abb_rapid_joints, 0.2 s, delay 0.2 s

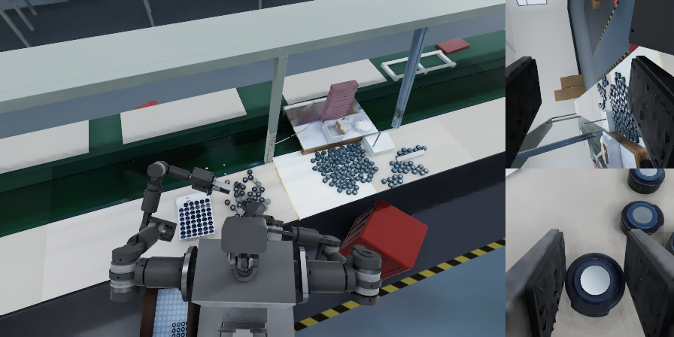R joints 129 -95 12 96 17 -66 -151, 334 63 44, 36 61 -71, 86 -51 0, 28. L joints -121 -88 105 -98 -89 92 146, 371 94 262, -21 -95 -21, 11 19 -98, 42. Camera -134 -15 1278, 52 0 -86, 2 -100 1
T_ROB_R: MoveAbsJ [128.6,-95.0,11.9,96.0,17.4,-66.2,-150.7], vmax, fine, tool0;
T_ROB_R: g_MoveTo 27.9;
T_ROB_L: MoveAbsJ [-121.3,-87.5,104.8,-98.0,-88.8,92.3,145.9], vmax, fine, tool0;
T_ROB_L: g_MoveTo 42.2;

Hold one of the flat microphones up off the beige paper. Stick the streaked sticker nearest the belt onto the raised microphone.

T_ROB_R: MoveAbsJ [129.5,-93.5,9.0,94.9,17.2,-63.0,-148.1], vmax, fine, tool0;
T_ROB_R: g_MoveTo 22.0;
T_ROB_L: MoveAbsJ [-128.7,-86.6,110.5,-98.1,-84.6,95.7,145.7], vmax, fine, tool0;
T_ROB_L: g_MoveTo 42.7;
